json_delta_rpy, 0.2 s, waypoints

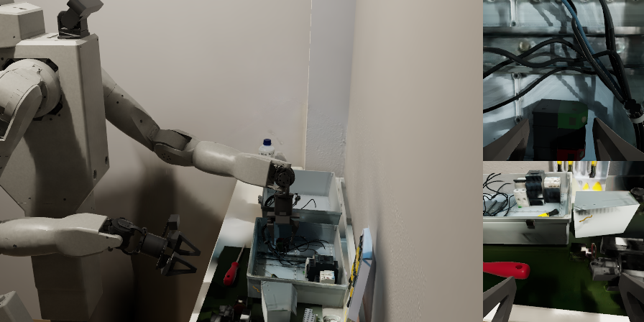R 450 -240 132, 93 2 -36, 1 -100 -2, 90. L 692 38 47, -1 -25 -97, -100 4 0, 54. Base. Camera 652 -1542 897, -5 94 -34, 100 6 0

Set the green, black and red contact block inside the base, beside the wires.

{"right": {"position": {"x": 0.0, "y": 0.0, "z": 0.2}, "rotation": {"roll": 0.0, "pitch": -0.1, "yaw": 0.0}}, "left": {"position": {"x": -2.7, "y": 0.2, "z": 1.9}, "rotation": {"roll": 0.0, "pitch": 0.6, "yaw": 0.1}, "grip": 0.63}}
